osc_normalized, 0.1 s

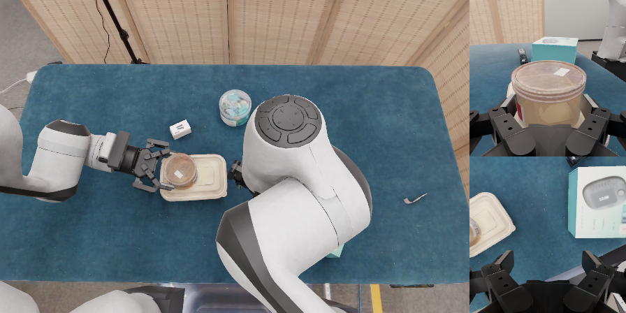R 293 -42 250, 0 0 -100, -40 -91 0, 85. L 380 179 95, -12 -96 -25, -99 12 -1, 78. Camera 143 3 845, 36 2 -93, 6 -100 0

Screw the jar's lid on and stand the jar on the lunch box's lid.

[0.000, 0.000, 0.000, 0.000, 0.000, 0.000, -1.00, 0.000, 0.000, 0.000, 0.000, 0.000, 0.000, 0.10]
